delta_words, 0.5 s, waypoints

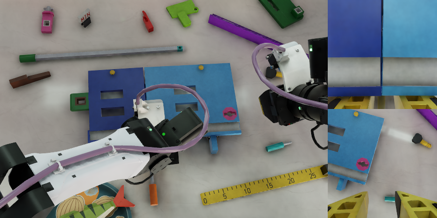R 238 680 327, -19 87 46, 93 0 38, 27. L 4 835 282, -3 92 39, 99 -1 10, 19. Camera 859, 4 91 41, 100 -4 0

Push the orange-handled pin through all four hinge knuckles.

R close 1 L left 1 down 2 near 28 tipnear 9 open 10
